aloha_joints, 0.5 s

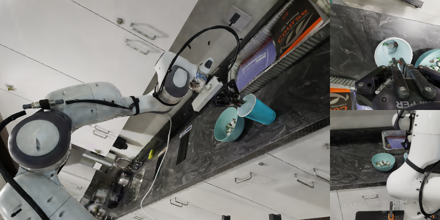R joints -11 23 5 -117 -3 140 -21, 593 -64 143, -1 0 -100, -25 97 1, 14. Camera 73 -539 541, 57 80 -21, 24 -40 -88
[-0.196, 0.405, 0.089, -2.040, -0.045, 2.443, -0.360, 0.16]

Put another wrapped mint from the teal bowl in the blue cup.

[-0.209, 0.391, 0.086, -2.066, -0.041, 2.466, -0.387, 0.00]
